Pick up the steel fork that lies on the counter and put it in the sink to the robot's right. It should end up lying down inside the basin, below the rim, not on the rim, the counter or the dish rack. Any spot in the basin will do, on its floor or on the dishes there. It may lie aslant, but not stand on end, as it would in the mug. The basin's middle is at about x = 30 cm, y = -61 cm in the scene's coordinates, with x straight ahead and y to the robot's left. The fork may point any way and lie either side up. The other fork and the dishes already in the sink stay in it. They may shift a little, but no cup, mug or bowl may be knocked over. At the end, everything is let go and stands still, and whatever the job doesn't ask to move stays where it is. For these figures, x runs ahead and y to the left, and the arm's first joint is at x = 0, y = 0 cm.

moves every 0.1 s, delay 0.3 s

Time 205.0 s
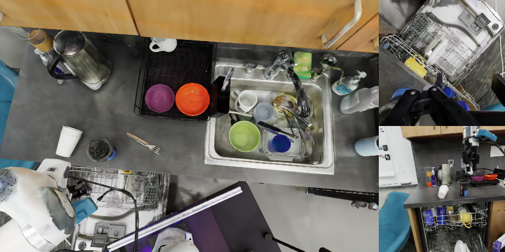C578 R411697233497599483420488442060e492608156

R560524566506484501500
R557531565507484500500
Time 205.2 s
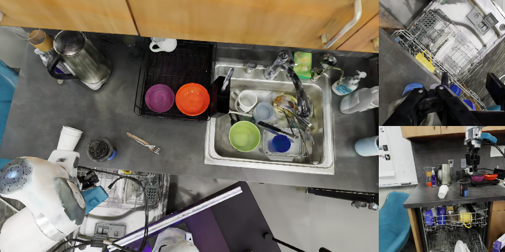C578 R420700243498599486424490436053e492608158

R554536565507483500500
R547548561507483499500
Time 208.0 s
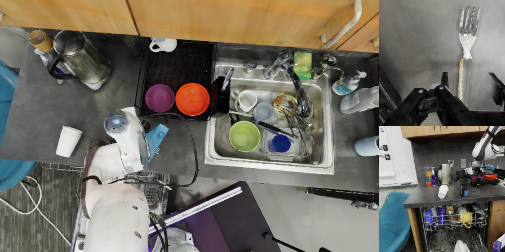C578 R451741286500600500450500413053e476606195

R491506500
R491507499
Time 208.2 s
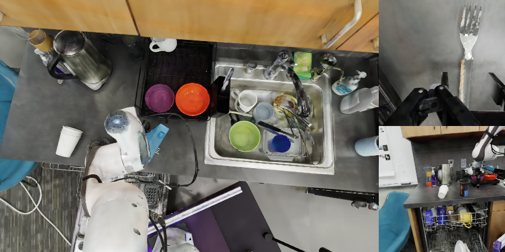C578 R451742286500600500450500414053e475606196

R491507500
R491508499
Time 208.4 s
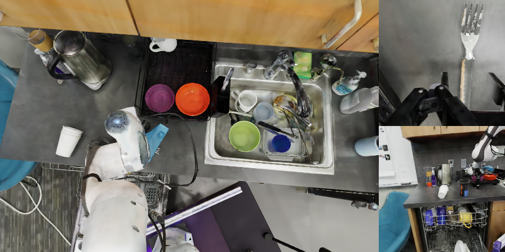C578 R450743286500600500450500414053e475606197

R491509499
R492510499
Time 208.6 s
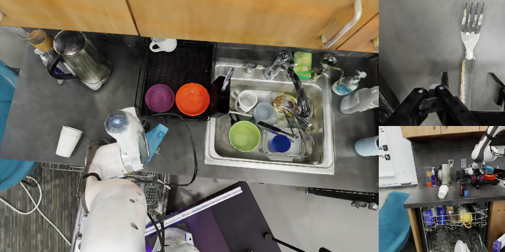C578 R450744287500600500450500414053e474606197

R493509499
R493509499
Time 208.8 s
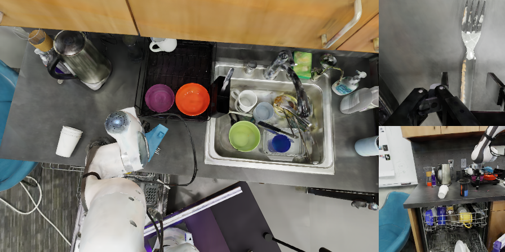C578 R450746287500600500450500414053e473607199

R493509498
R493509498
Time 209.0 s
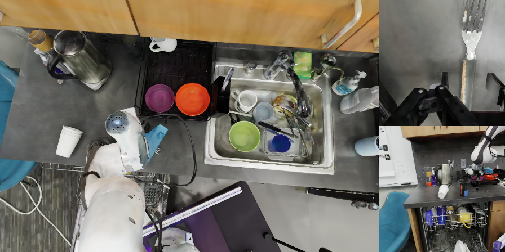C578 R449747287500600500450500414053e473607200

R493509498
R493510498
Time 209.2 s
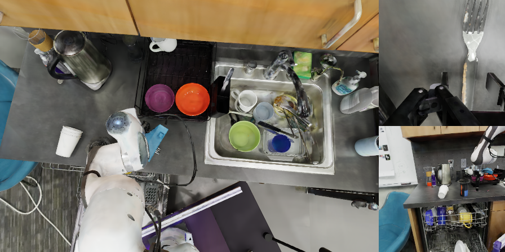C578 R449748287500600500450500414053e472607201

R493509498
R493509498
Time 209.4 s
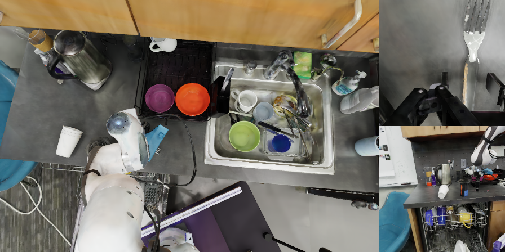C578 R449750287500600500450500414053e472608202

R493510497
R500500500
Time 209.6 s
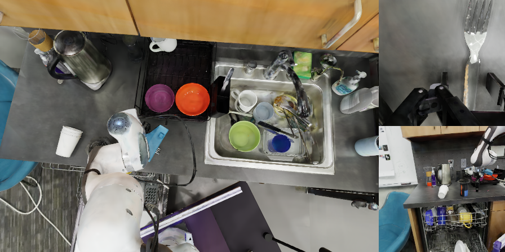C578 R449751287500600500450500414053e471608203

hold
hold
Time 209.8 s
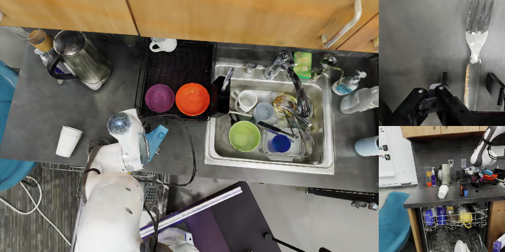C578 R449751287500600500450500414053e471608203

hold
R500500500500500500460
